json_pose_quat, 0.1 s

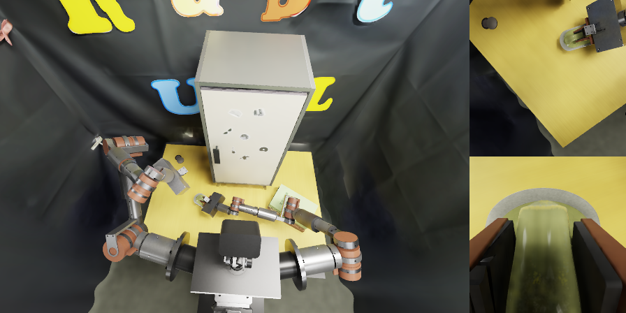R 339 228 91, 40 73 -55, 88 -47 2, 23. L 265 266 589, 36 1 -93, -66 -70 -26, 72. Camera -87 17 1396, 51 2 -86, 6 -100 2
{"right": {"position": [0.339, 0.228, 0.091], "rotation": [0.238, -0.752, -0.457, -0.411], "gripper": 0.023}, "left": {"position": [0.265, 0.266, 0.589], "rotation": [0.077, -0.907, 0.379, -0.165], "gripper": 0.072}}

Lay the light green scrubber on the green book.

{"right": {"position": [0.358, 0.204, 0.119], "rotation": [0.246, -0.691, -0.508, -0.451], "gripper": 0.016}, "left": {"position": [0.264, 0.266, 0.589]}}
